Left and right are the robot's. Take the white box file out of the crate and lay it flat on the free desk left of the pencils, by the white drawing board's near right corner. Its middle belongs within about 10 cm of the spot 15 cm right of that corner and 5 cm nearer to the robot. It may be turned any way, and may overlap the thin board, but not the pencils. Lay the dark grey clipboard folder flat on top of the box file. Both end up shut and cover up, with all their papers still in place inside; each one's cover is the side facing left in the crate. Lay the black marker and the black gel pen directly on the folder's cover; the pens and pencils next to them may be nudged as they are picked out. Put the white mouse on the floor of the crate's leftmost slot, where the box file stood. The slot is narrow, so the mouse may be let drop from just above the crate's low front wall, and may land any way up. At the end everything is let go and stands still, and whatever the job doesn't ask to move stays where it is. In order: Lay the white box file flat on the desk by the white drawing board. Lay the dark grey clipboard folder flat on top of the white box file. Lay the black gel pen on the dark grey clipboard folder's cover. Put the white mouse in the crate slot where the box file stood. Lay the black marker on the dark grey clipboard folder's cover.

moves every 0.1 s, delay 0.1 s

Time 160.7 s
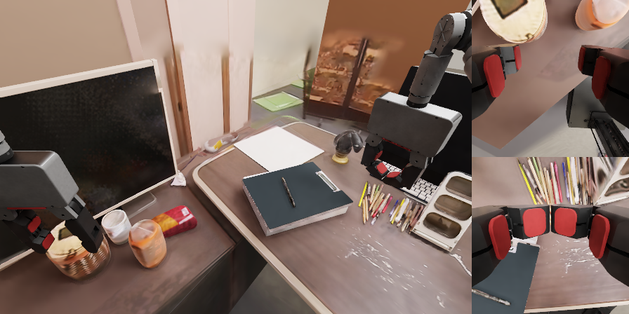C537 R620628386514599509555500417001e609541311 L390632333498600502600502497106e357572303 E500537

Re480499496 Le498501504
Re480499496 Le498501504
Re480500496 Le498501504
Re480500496 Le498501504
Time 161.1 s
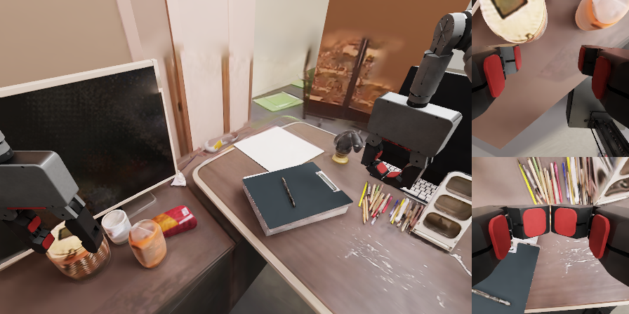C537 R620628386514599509555500417001e609541311 L390632333498600502600502497106e357572303 E500537

Re480500496 Le498501504
Re480499496 Le498501504
Re480499496 Le498501504
Re480500496 Le498501504
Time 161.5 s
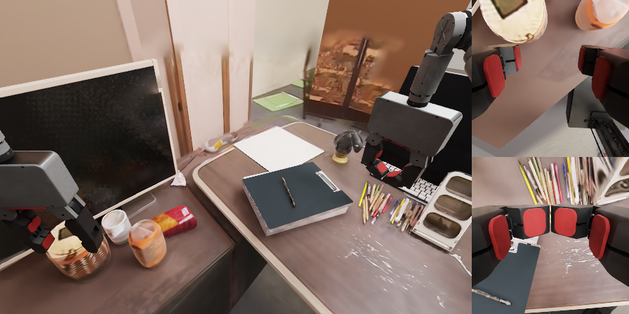C537 R620628386515598509555500417001e609541311 L390632333498600502600502497106e357572303 E500537

Re480500496 Le498501504
Re480499496 Le498501504
Re480499496 Le498501504
Re480500496 Le498501504
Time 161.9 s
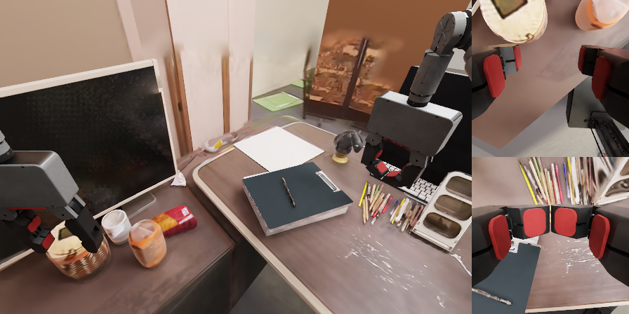C537 R620628386514598510555500417001e609541311 L390632333498600502600502497106e357572303 E500537

Re480500496 Le498501504
Re480499496 Le498501504
Re480499496 Le498501504
Re480499496 Le498501504
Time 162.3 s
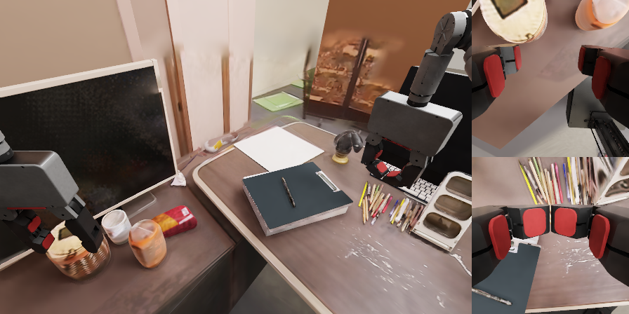C537 R620628386515598510555500417001e609541311 L390632333498600502600502497106e357572303 E500537

Re480499496 Le498501504
Re480499496 Le498501504
Re480499496 Le498501504
Re480500496 Le498501504
Re480500496
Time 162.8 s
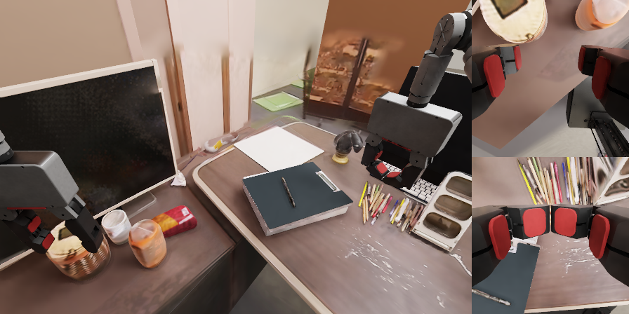C537 R620628386514599509555500417001e609541311 L390632333498600502600502497106e357572303 E500537

Re480499496
Re480499496
Re480500496
Re505508501 B504497500
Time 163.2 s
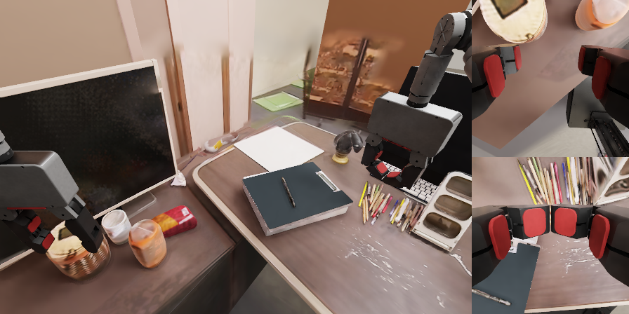C537 R620628386514599509555500417001e609541311 L390632333498600502600502497106e357572304 E500537

Re505507501 B507493500
Re506504500 B510490500
Re506503499 B513487500
Re506504500 B514486500
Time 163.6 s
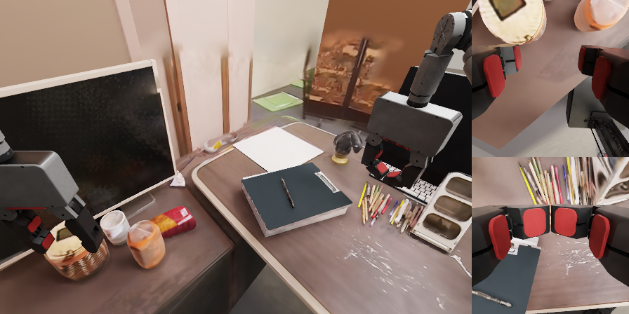C537 R626628390515598509555500416001e615543316 L396632337498600502600502497106e363573308 E500537

Re505504500 B514486500
Re506503499 B514486500
Re506503499 B514486500
Re506503499 B513486500
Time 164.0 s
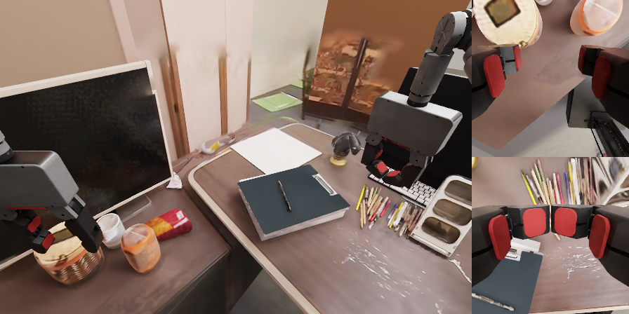C537 R622626386514598509554500416001e611541311 L392630334498600502600502497106e359571305 E500537

Re506503499 B513486500
Re506503499 B513486500
Re506502499 B513486500
Re506502499 B513486500
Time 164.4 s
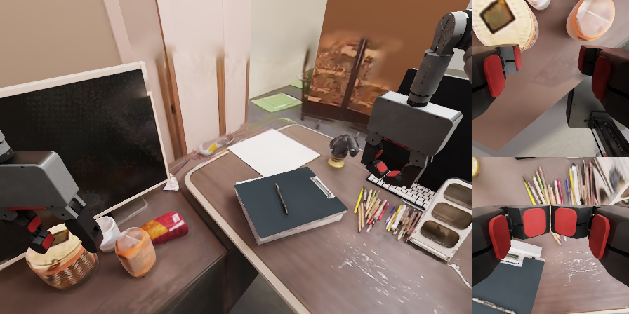C537 R620628388514598509555500416001e609542313 L390632335498600502600502497106e357572306 E500537

Re506503499 B513486500
Re506503499 B513486500
Re506502499 B513486500
Re506502499 B513485500
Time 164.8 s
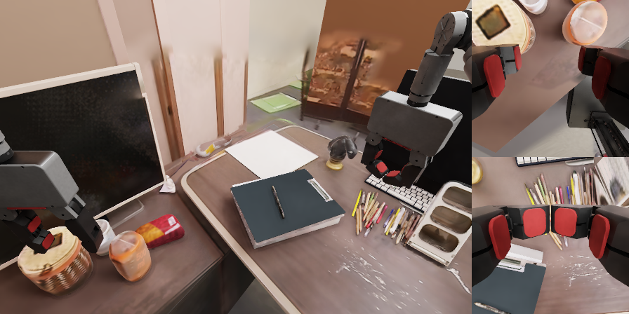C537 R627626390514599510555500417001e617541315 L397630335498600502600502498106e365571306 E500537

Re506503499 B513485500
Re506503499 B513485500
Re506502499 B513485500
Re506502499 B513485500
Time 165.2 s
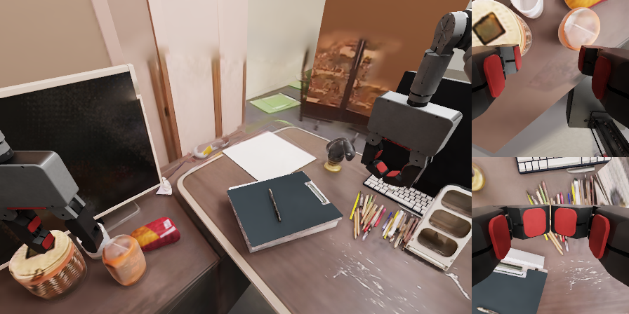C538 R621631385514598510555500417001e610546310 L391635330498600502600502498106e359576301 E500537

Re506503499 B513485500
Re506503499 B513485500
Re506503499 B513486500
Re506502499 B513486500
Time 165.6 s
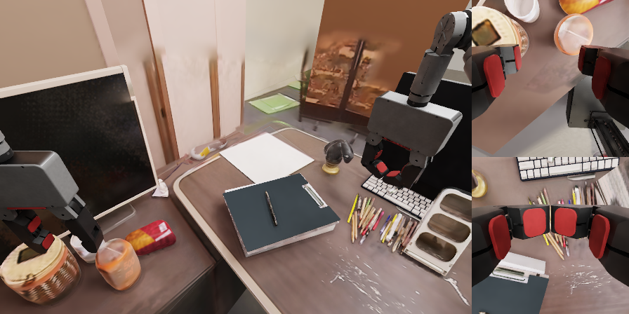C537 R620629387514599510555500417001e610543312 L391633333498600502600502497106e358573304 E500537

Re506502499 B513486500
Re506503499 B513485500
Re506503499 B513485500
Re506502499 B513485500
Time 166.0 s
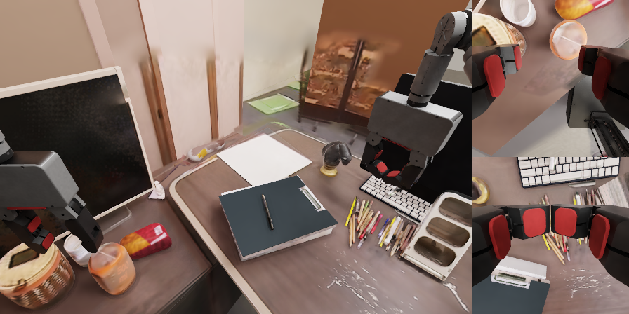C538 R621631386514598510555500417001e610546311 L391635331498600502600502497106e358576302 E500537

Re506502499 B513485500
Re506503499 B513485500
Re506503499 B513485500
Re506502499 B513485500
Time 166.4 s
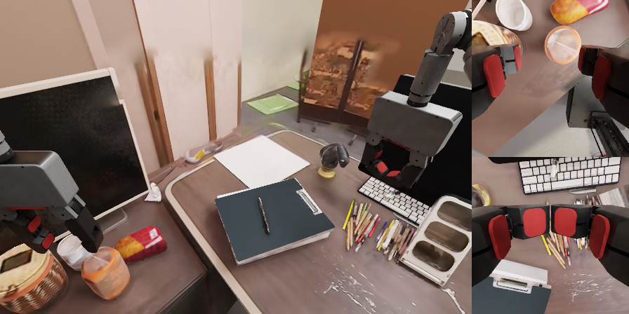C537 R623628386514599510555500416001e612542311 L392632333498600502600502497106e360572304 E500537

Re506502499 B513485500
Re506503499 B509489500
Re506503499 B506492500
Re506502499 B503495500
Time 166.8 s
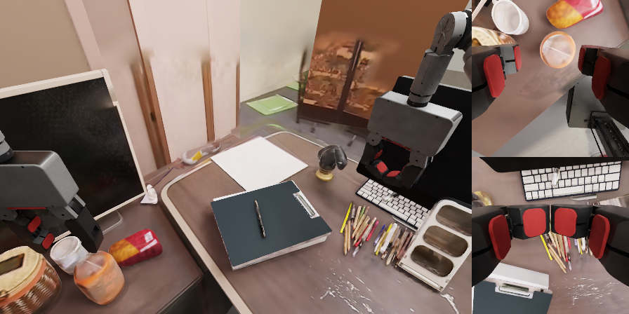C537 R621628386514598510555500417001e610542310 L391632331498600502600502497106e359572302 E500537

Re506502499
Re506503499
Re506503499
Re506503499
Re506502499
Re506502499
Re506503499
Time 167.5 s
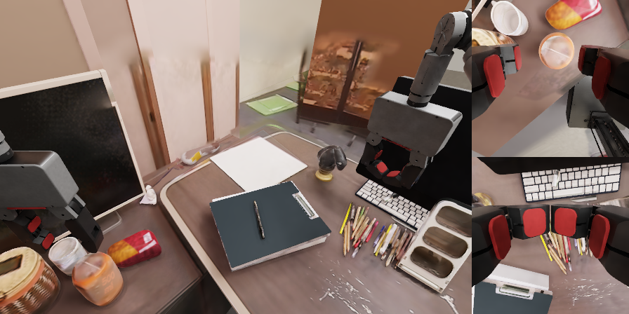C537 R621628385514598510555500417001e610542310 L391632331498600502600502497106e359572302 E500537

Re506503499
Re506502499
Re506502499
Re506503499
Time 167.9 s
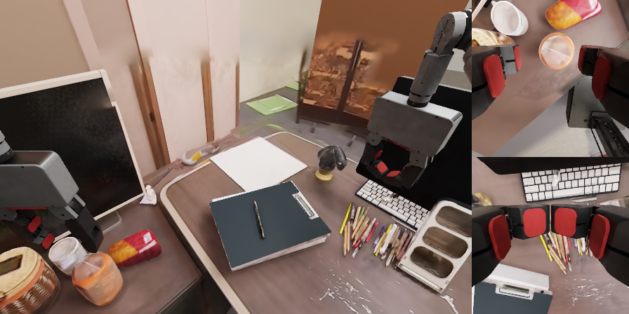C537 R621628385515598510555500417001e610542310 L391632331498600502600502497106e359572302 E500537

Re506503499
Re506502499
Re506502499
Re506503499
Re506503499
Re506503499
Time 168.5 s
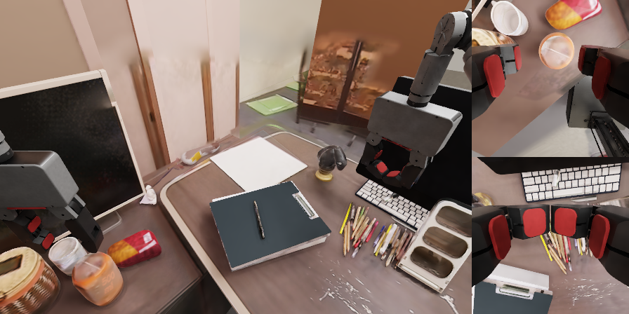C537 R621628385514599510555500417001e610542310 L391632331498600502600502497106e359572302 E500537

Re506502499
R509508504500499501527e506505500
R517516508500498501527e507501499
R522519509500498500540
R520518509500498501523
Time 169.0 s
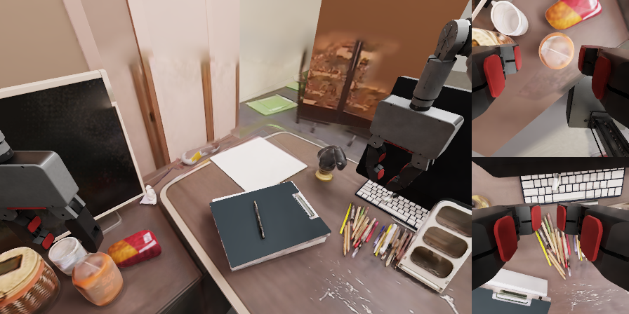C537 R625633387513599509557500418037e611542310 L391632331498600502600502497106e359572302 E500537

R519517508500498501536
R517517507499499500522
R514517506499499500516
R511516504498499501521
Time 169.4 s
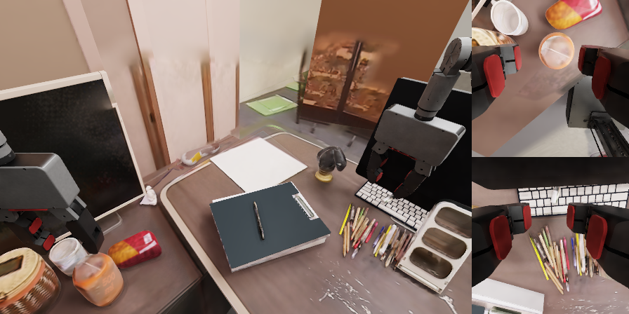C537 R632640391512599511559502419079e614543311 L391633331498600502600502498106e358573301 E500537

R509517503498499501512e505500503
R509516502498500501512e504497502
R509516503499500501512 L500502499
R508516503498499501516 L500504499
